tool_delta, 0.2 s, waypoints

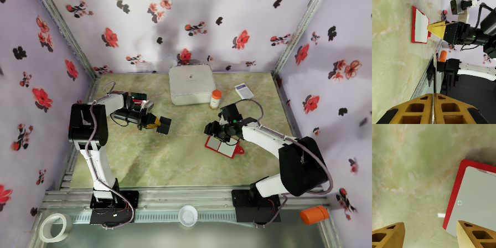R 121 785 397, -47 84 27, 84 52 -17, 47. L -127 715 416, 95 26 -17, 26 -97 -2, 1. Camera 851, 0 86 50, 100 0 0

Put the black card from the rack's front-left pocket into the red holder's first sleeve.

R491484505512503470505 L500500500500500500499
